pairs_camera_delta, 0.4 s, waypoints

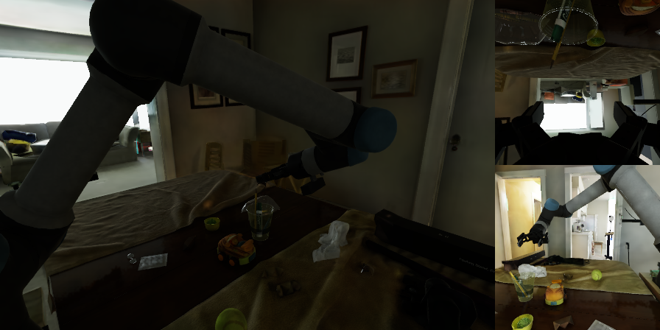R 63 34 764, -68 26 68, -65 20 -73, 85. Camera 477, -2 -96 -26

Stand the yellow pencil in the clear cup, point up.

position x=+0 y=-3 z=-1 rotation rx=+0.0 ry=+0.1 rz=-0.3 grip=+1
